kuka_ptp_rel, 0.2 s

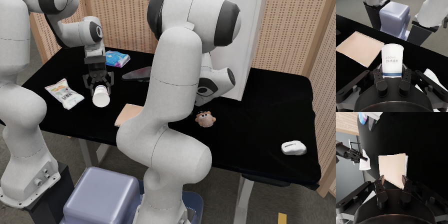R joints -7 18 11 -140 65 130 -103, 426 -85 73, -9 74 -67, 6 -67 -74, 55. L joints -6 24 12 -123 -22 111 122, 424 232 75, -49 -33 -80, -55 83 0, 58. Camera -483 -463 936, 69 28 -66, 38 -93 0

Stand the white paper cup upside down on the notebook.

R: PTP_REL {A1 -0.44, A2 -3.51, A3 -0.19, A4 -0.78, A5 -1.39, A6 -1.86, A7 2.18}
R: GRIP(55.0)
